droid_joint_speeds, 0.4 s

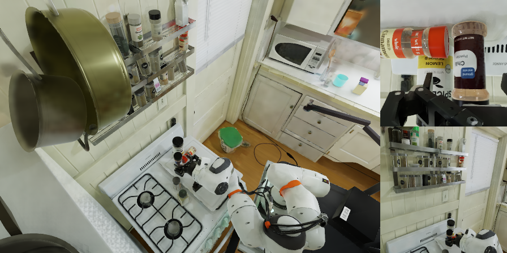R joints -78 -72 99 -154 -21 209 96, 562 89 141, 84 -31 -45, 34 94 -1, 87. Camera 228 571 1165, 31 -55 -77, -87 -49 0

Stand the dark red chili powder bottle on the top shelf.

[-0.09, 0.00, 0.06, 0.06, 0.08, 0.01, -0.07, 0.00]
